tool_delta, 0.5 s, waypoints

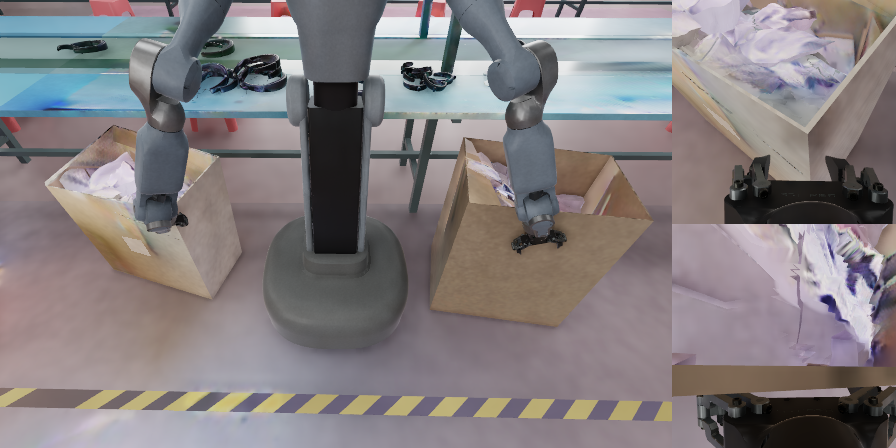R 662 865 737, 47 86 21, 88 -45 -14, 103. L -547 837 817, -29 79 53, 93 10 36, 61. Camera 554, 0 71 71, 100 0 0

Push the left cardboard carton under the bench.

R531502508500504500500 L495501507500501500499
